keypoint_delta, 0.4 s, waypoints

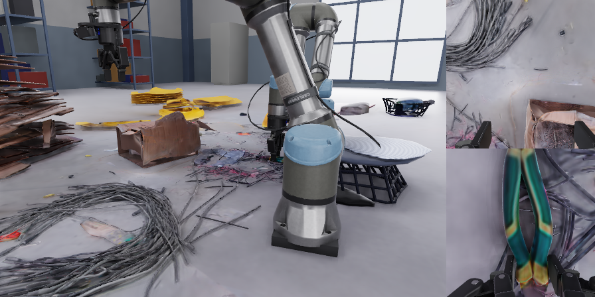R 211 356 1168, 0 100 0, -50 0 -87, 39. L -356 48 1018, 1 100 0, -73 1 68, 87. Camera 377, 0 26 96, 100 0 0

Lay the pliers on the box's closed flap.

R477445508480500467519500534 L500500500497500503503500497
